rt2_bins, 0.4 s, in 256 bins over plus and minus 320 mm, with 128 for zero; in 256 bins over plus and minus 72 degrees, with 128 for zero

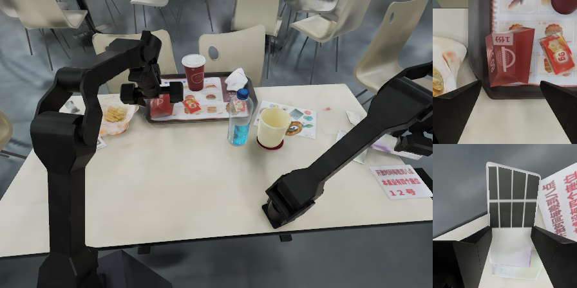R 41 -675 44, 0 0 -100, -71 70 0, 49. L 461 -33 75, 34 -11 -94, -32 -95 0, 85. Camera -126 -2 547, 58 -24 -78, -38 -92 0

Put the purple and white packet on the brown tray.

0 128 128 128 128 128 128 127 128 128 128 128 128 128 2
